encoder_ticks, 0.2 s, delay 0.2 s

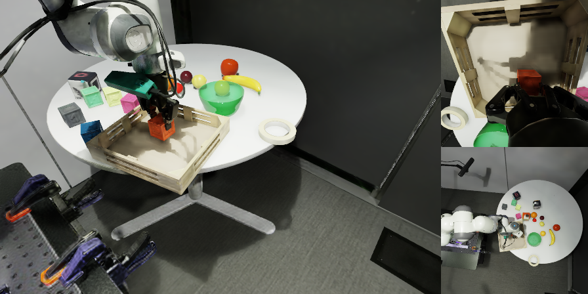R joints 2 31 7 -127 -10 155 8, 530 94 53, -3 0 -100, -17 98 0, 48. Camera 190 -440 483, 57 50 -65, 65 -76 -1
2067,2396,2132,607,1939,3817,2139,48

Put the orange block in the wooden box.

2066,2394,2129,604,1940,3836,2124,9
